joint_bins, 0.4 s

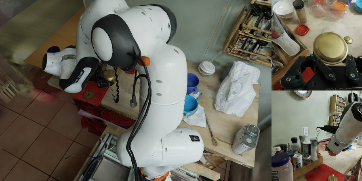R joints 29 21 42 -127 -60 107 -29, 307 379 115, 55 -44 -71, -65 -76 -3, 62. Camera -193 -16 878, 53 25 -81, 43 -90 0

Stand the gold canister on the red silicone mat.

149 155 119 160 126 114 132 112
